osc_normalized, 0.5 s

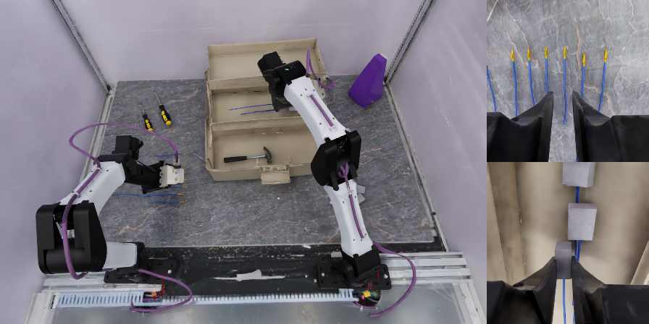R 514 -114 163, 48 -33 -81, -88 -15 -46, 16. L 259 253 70, 24 -56 -79, -97 -6 -25, 18. Camera -166 -18 943, 50 3 -86, 2 -100 -2

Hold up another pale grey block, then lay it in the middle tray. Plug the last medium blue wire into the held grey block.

[0.000, 0.004, 0.001, 0.001, 0.002, 0.011, 1.00, -0.061, -0.002, -0.019, -0.006, 0.064, -0.001, 0.62]
